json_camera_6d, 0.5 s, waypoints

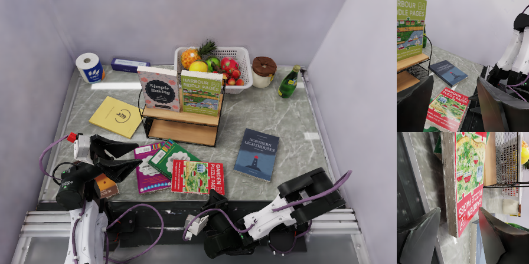R 41 239 914, -54 -50 67, 15 -84 -52, 54. L -180 57 719, 86 -51 -4, 35 65 -67, 61. Camera 969, 2 -51 -86
{"right": {"position": [0.041, 0.239, 0.914], "rotation": [-0.828, 0.182, -0.530, 0.145, -0.844, -0.516], "gripper": 0.054}, "left": {"position": [-0.180, 0.057, 0.719], "rotation": [-0.365, -0.566, -0.739, 0.354, 0.650, -0.672], "gripper": 0.061}}

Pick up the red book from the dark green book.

{"right": {"position": [0.031, 0.243, 0.929], "rotation": [-0.891, 0.112, -0.440, 0.157, -0.833, -0.530], "gripper": 0.049}, "left": {"position": [-0.181, 0.057, 0.719], "rotation": [-0.365, -0.567, -0.738, 0.354, 0.649, -0.674], "gripper": 0.061}}
